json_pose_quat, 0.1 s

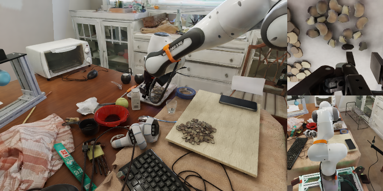R 797 -153 30, 25 -5 -97, 5 100 -4, 27. Camera 382 535 501, 46 -73 -51, -85 -53 0
{"arm": {"position": [0.797, -0.153, 0.030], "rotation": [0.128, 0.023, 0.991, -0.023], "gripper": 0.027}}

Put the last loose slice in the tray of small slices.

{"arm": {"position": [0.796, -0.153, 0.033], "rotation": [0.129, 0.024, 0.991, -0.024], "gripper": 0.031}}
